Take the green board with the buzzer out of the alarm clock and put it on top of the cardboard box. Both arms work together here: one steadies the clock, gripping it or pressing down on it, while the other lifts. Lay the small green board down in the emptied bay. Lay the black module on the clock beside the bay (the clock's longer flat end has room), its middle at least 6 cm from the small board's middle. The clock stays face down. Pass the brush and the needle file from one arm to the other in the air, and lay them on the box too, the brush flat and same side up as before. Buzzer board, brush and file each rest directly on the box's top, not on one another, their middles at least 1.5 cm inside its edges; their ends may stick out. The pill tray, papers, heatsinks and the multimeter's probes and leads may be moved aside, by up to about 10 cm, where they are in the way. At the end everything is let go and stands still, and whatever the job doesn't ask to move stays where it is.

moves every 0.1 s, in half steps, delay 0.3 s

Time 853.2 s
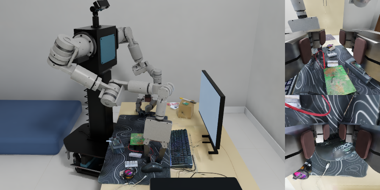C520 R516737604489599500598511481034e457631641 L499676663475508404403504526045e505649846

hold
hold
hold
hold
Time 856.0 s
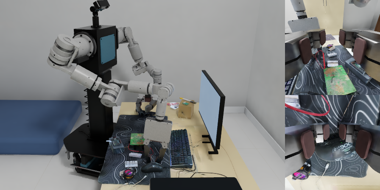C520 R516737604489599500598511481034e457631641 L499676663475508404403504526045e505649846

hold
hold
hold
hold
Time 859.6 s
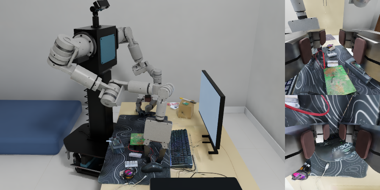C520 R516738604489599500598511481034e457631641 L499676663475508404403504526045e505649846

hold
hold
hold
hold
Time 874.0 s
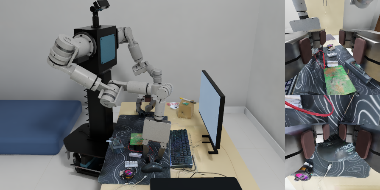C520 R514738604489599500597511480034e456632642 L499676663475508404403504526045e505649846

R496500499
R492500503500502500500
R487500505
R485500505500504500500
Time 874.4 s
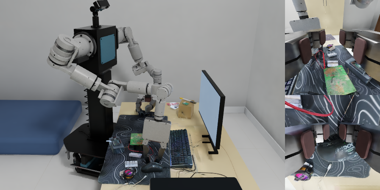C520 R514738604489599500597511480034e456632642 L499676663475508404403504526045e505649846

R483500506500506500500
R484500508e485518499
R486502507500504500500e484520497
R488502502
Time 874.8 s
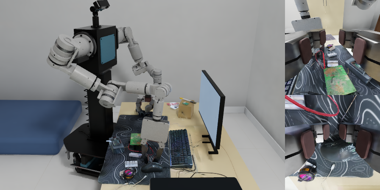C520 R512737605489599500597511477034e454634644 L499676663475508404403504526045e505649846

R494500500
hold
hold
hold
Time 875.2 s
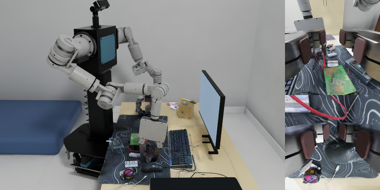C520 R509738606489599501596511475034e452636645 L499676663475508404403504526046e505649846

hold
hold
hold
hold
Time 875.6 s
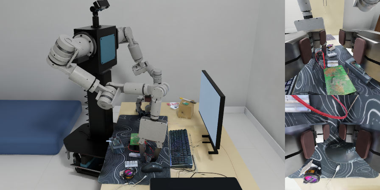C520 R509738606489599501596511475034e452637645 L499676663475508404403504526045e505649846

hold
hold
hold
hold
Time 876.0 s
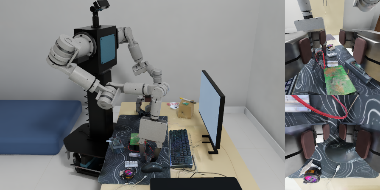C520 R509738606489599501596511475034e452637645 L499676663475508404403504526046e505649846

hold
hold
hold
hold
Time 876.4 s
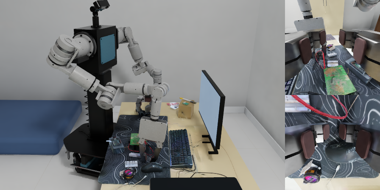C520 R509738606489599501596511475034e452637645 L499676663475508404403504526045e505649846

hold
hold
hold
hold
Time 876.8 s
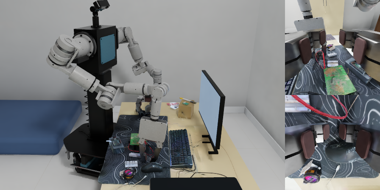C520 R509738606489599501596511475034e452637645 L499676663475508404403504526046e505649846

hold
hold
hold
hold
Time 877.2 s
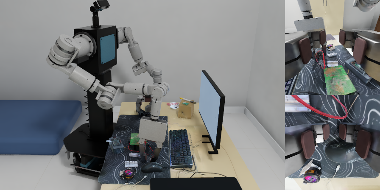C520 R509738606489599501596511475034e452637645 L499676663475508404403504526045e505649846

hold
hold
hold
hold
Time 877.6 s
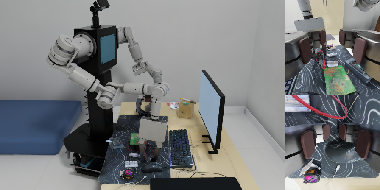C520 R509738606489599501596511475034e452637645 L499676663475508404403504526046e505649846

hold
hold
hold
hold
